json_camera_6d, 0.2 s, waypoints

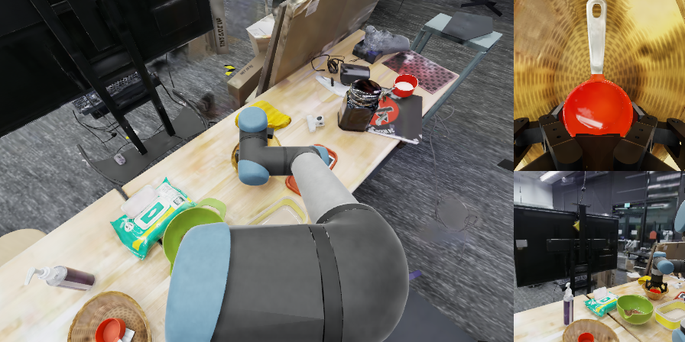R -3 -9 869, 3 43 90, 97 21 -13, 68. Camera 771, 0 -52 -86
{"arm": {"position": [-0.003, -0.009, 0.869], "rotation": [0.242, -0.879, 0.412, 0.970, 0.207, -0.128], "gripper": 0.068}}

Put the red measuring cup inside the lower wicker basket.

{"arm": {"position": [-0.003, -0.008, 0.871], "rotation": [0.244, -0.879, 0.411, 0.969, 0.209, -0.129], "gripper": 0.028}}
